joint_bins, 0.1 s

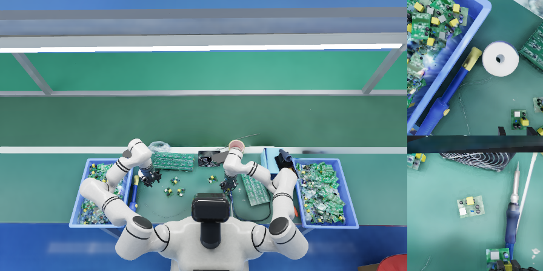R joints 58 104 -116 -89 -123 -105 228, 294 -94 64, 0 0 -100, 30 -96 0, 14. L joints -42 -74 100 101 105 113 -262, 295 266 143, 0 0 -100, 57 -82 0, 33. Camera -149 9 1279, 53 2 -85, 1 -100 -1

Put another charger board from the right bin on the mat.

131 131 128 133 126 129 132 0 128 128 128 128 128 128 128 141
